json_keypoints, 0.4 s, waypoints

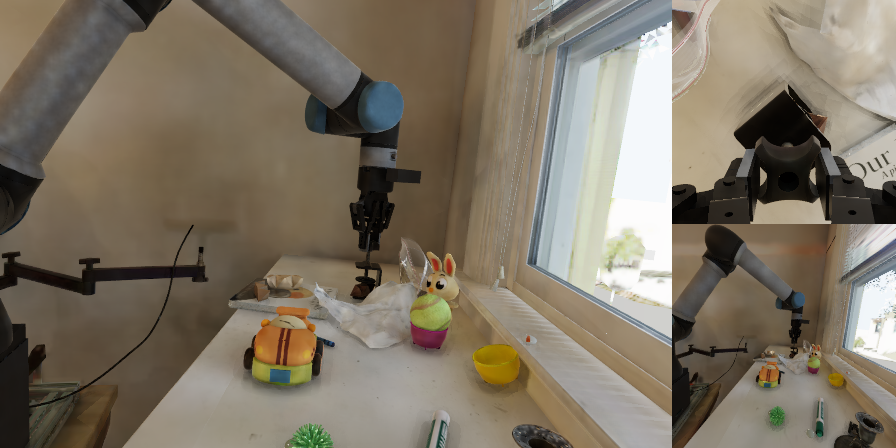R 619 249 120, 0 0 -100, -80 -59 0, 30. Camera 327 -557 267, 26 96 -13, 97 -25 9
{"arm": {"points": [619.1, 248.9, 240.5, 639.0, 263.8, 120.4, 598.9, 234.1, 120.5]}}

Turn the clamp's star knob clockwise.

{"arm": {"points": [618.6, 248.2, 236.9, 628.6, 249.4, 116.9, 608.7, 247.3, 116.9]}}
